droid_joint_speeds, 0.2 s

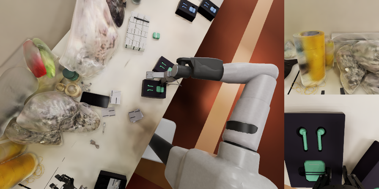R joints -77 68 49 -117 65 67 6, 196 -444 47, 0 0 -100, 23 -97 0, 24. L joints 1 13 3 -103 -13 28 -6, 561 217 159, 94 -18 -30, -18 -98 2, 35. Camera 409 -186 782, -15 -18 -97, -93 -31 20

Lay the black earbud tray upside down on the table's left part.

[-0.37, -0.40, 0.46, -0.11, -0.57, -0.38, 0.78, 1.00, 0.13, 0.07, -0.29, -0.23, -0.52, 0.33, -0.44, 0.49]
